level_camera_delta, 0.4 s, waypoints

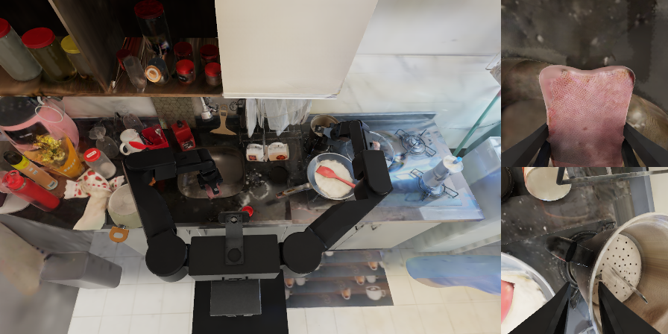R 371 1033 750, -28 88 37, 23 -32 92, 28. L -167 1175 564, 4 99 -11, -91 -1 -41, 62. Camera 1234, 2 87 50, 100 -2 0

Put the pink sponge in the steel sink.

R501487497501500502502 L455505562501489499483
